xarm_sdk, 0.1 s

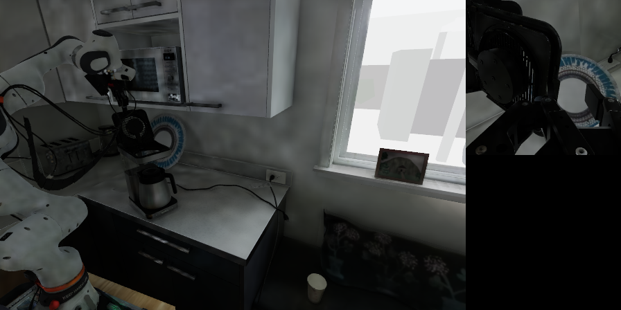R 549 204 711, 36 32 -87, 31 84 44, 38. Camera -299 -721 885, 86 35 -37, 37 -93 -2
arm.set_servo_cartesian([548.6, 203.6, 711.0, 153.2, 12.0, 154.1])
arm.set_gripper_position(365)

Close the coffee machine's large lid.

arm.set_servo_cartesian([549.6, 188.1, 689.3, 154.6, 11.0, 151.3])
arm.set_gripper_position(366)
